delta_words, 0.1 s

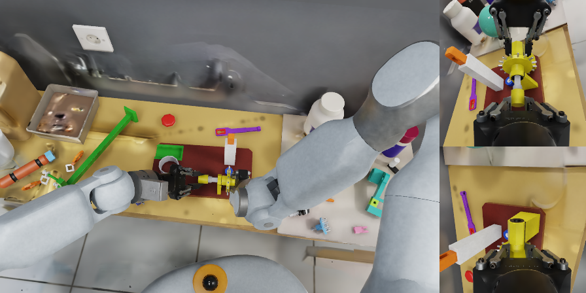R 36 911 363, -19 84 50, -7 50 -86, 26. L -50 916 372, 63 69 36, -5 50 -87, 24. Camera 991, 0 89 46, 100 0 0

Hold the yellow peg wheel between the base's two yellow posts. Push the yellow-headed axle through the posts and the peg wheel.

R right 0 tipaway 0 open 12 L close 24
